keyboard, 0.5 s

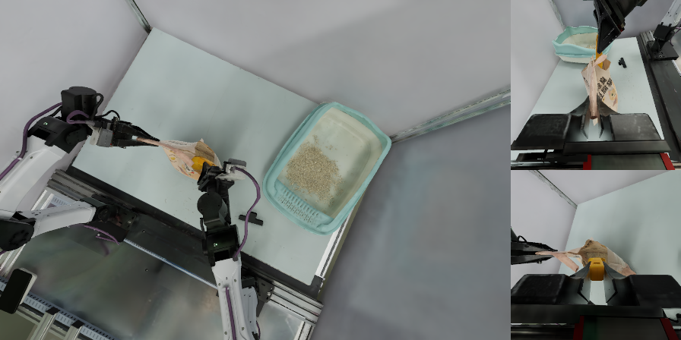R -134 653 89, -15 37 92, 82 57 -9, 21. L -304 642 159, 95 17 -26, -29 20 -94, 11. Camera 907, 1 99 11, 100 -1 0

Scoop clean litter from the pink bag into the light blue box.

R> a10 r6 s13 k1 q5 l5 x21 L> a9 r1 s21 i4 l2 x11
